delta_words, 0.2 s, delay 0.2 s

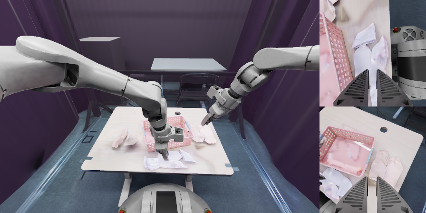R 251 471 548, -23 93 30, 87 5 50, 24. L 34 592 422, 15 98 10, -6 11 -99, 21. Base. Camera 642, 0 55 84, 100 0 0

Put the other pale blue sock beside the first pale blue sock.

R open 1 L left 22 up 67 near 14 tipnear 2 open 1 B500500500
